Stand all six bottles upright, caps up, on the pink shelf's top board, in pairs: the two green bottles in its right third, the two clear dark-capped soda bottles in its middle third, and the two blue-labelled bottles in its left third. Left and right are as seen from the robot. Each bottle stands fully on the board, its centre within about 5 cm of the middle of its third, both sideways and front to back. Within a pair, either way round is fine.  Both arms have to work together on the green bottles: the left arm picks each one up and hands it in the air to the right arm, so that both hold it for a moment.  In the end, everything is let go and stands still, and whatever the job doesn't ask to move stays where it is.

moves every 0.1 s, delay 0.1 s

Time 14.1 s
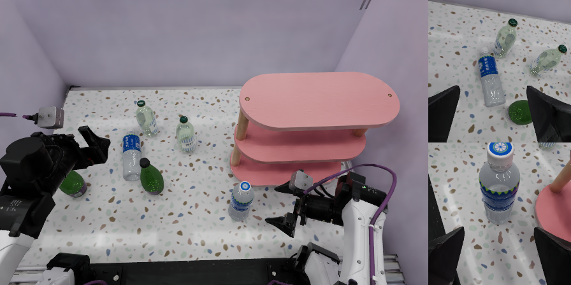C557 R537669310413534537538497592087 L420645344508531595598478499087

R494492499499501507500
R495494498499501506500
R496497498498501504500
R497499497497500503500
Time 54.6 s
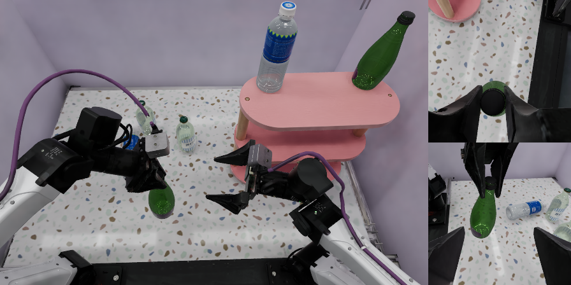C557 R495639314402494517517490598087 L472646316580558512521490403028

R474547506497482498500 L508468511512500492490
R481540504496486498500 L506476509510500493490
R487535503494491497500 L504485507507500495490
R490534503491494496500 L502490503504500497490
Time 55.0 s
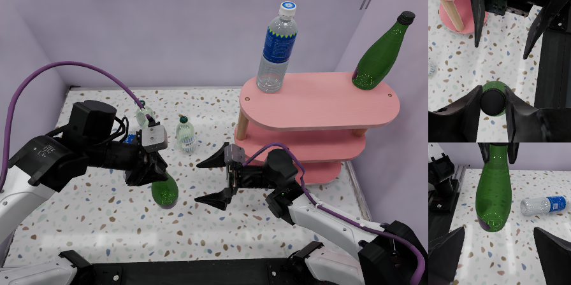C557 R487655319400498500500495600087 L473640319583553516521497402028

R494526501492496496500 L501493501503500498490
R496518499493497497500 L501494500
R498511498495498498500 L500496500
R498509498496499498500
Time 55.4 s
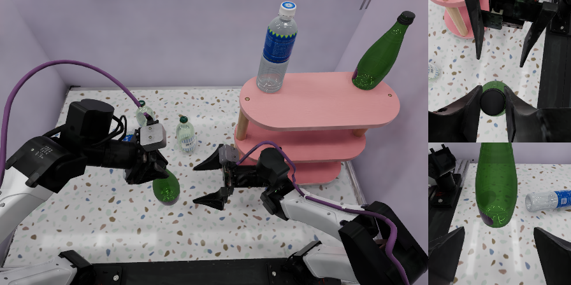C557 R486659320400500498498498600087 L473638319584552517521499402028

R498510498495499498500
R498511498495499498500
R499511498495499498500
R499509499496499498500
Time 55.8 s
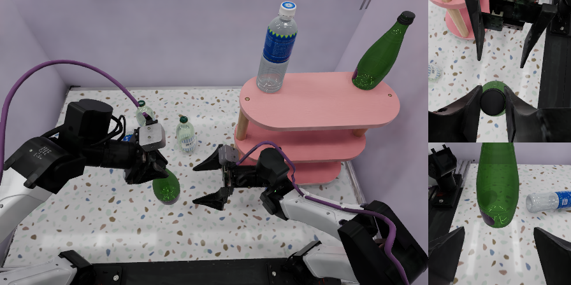C557 R485660319400500498498498600087 L473638319584551518521500402028

R500505499497500499500
R500503498
R500503499
R501503499
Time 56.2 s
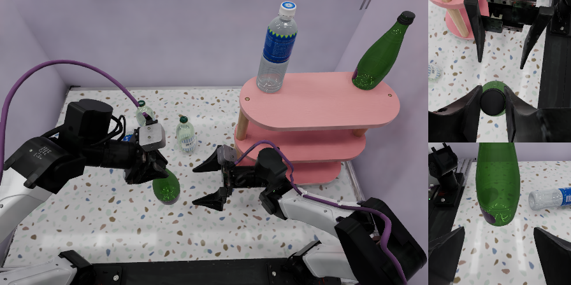C557 R485661319400501497497501600087 L473638319584551518521500402028

R501503500
R501503500
R501502500
hold
hold
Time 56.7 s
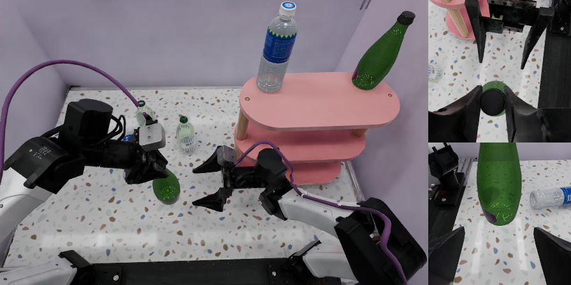C557 R485661319400501497497502600087 L473638319584551518521500402028

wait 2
R487500507501504501500
R474499513502507501500
R457501511502506501500
R447498511503505502500
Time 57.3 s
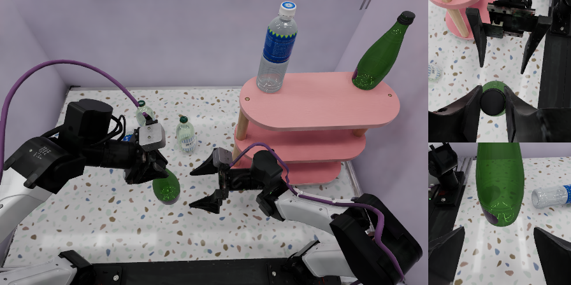C557 R480666317400504497498506600087 L473638319584551518521500402028

R450489510505503503500
R458486509506502504500
R470483508506501504500
R477483507506500504500
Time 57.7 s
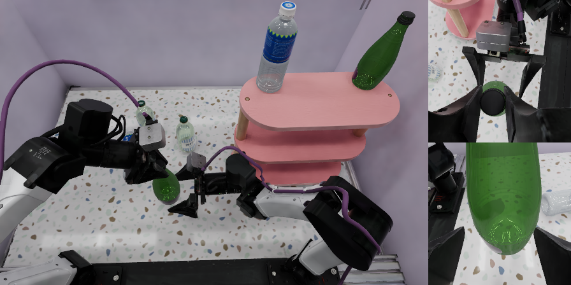C557 R468668316400506496497506600087 L473638319584551518521500402028

R485483506505500504500
R490484506505500504500
R493485506505501504500
R493486507505501504500
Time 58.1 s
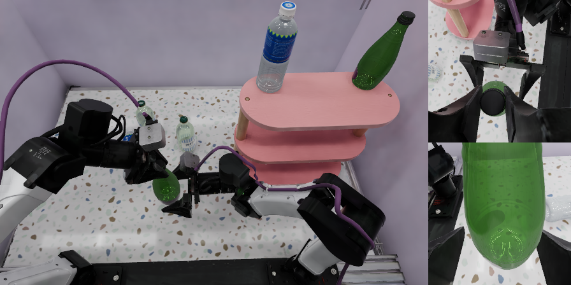C557 R465667316400505496496506600087 L473638319584551518521500402028

R493486507505501504500
R494485506505500504500
R494485505505500504500
R496488503504500503500
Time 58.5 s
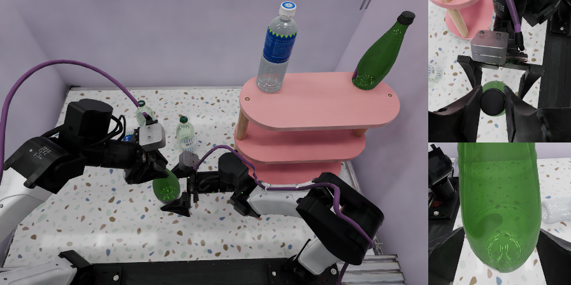C557 R464666317400504496496504600087 L473638319584551518521500402028

R498494501
hold
hold
hold
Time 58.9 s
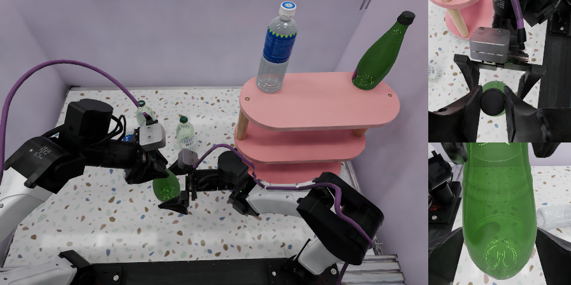C557 R463664318400502496496502600087 L473638319584551518521500402028

R501501500500500500460
R501501500500500500460
R501501500500500500460
R501501500499500500460
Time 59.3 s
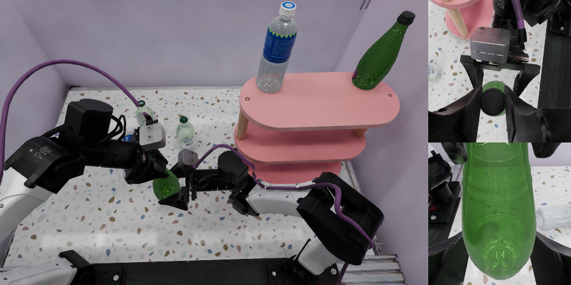C557 R463664318400502496496501600066 L473638319584551518521499402028

R501501500499500500460
R501501500499500500460
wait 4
L500500499500501500540
L500500499500500500540
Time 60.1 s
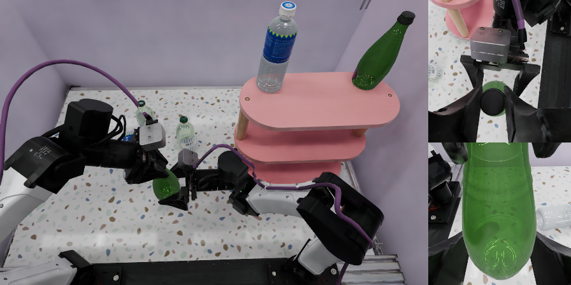C557 R463664318400502496496501600067 L474638319584551518521500402029

L500501499500500500540
R500493500 L497513495495500503523
R498482501505500505490 L495521492492500505519
R498480501505500506490 L495522493492500506513
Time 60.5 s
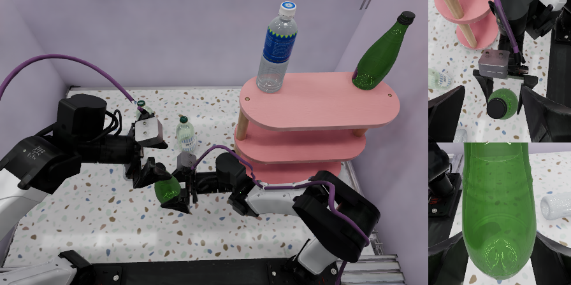C557 R464669317400507496497507600067 L475632321586545521521506402080

R498480502505500506490 L495521493492500506500
R498480502505500505490 L496519494493500505500
R498482502505500505490 L497514496495500504500
R498484501504500504490 L487507488495504503500
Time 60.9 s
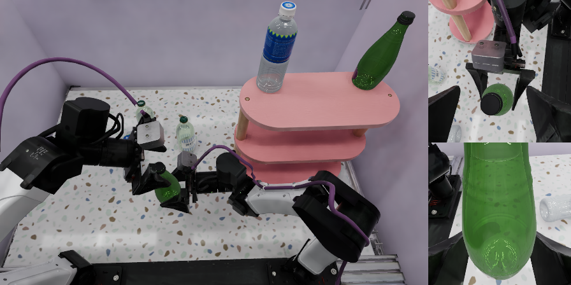C557 R463668318400506497497506600067 L474636319585550518521501402086

R499486501504500504490 L475500478494507503500
R499489501503500502490 L465487475496508502500
R499494501 L458474479499506499500
R499498501 L461459493506501496500
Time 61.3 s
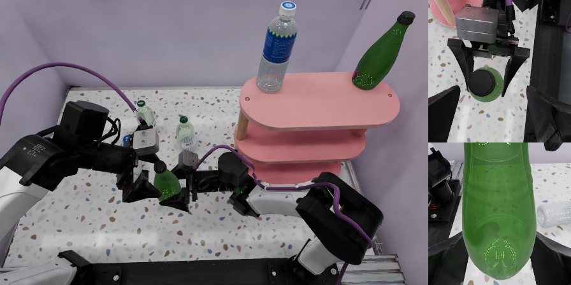C557 R463664318400502497497502600067 L466639314582556510518492402086

R499500502 L465455504510497495500
R499502502 L478467504508498496500
R499503501 L489479501506500497500
R500504500 L497490498503502498500
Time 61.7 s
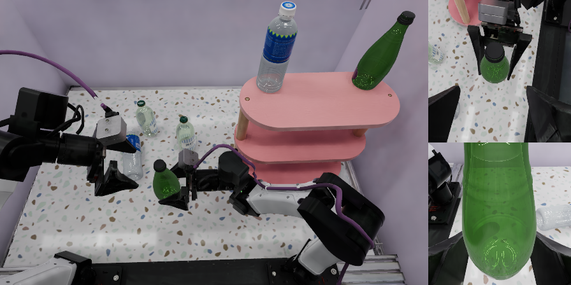C557 R463663318400501497497501600067 L457629316584552517522497402086

R500505500 L499492499503502498500
R500505500 L499491501503501498500
R500504500 L499491502503501498500
R500503500 L499491502503500499500
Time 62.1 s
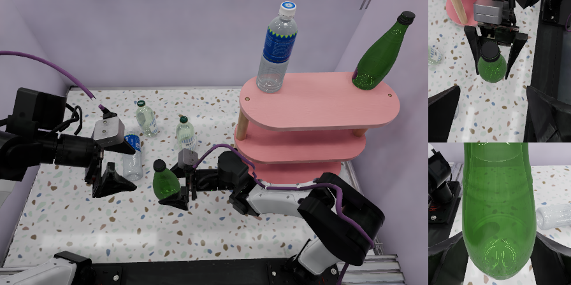C557 R463664318400502497497502600067 L457629315584552516520497402086

R500502500 L500492502503500499500
L500495501
hold
hold
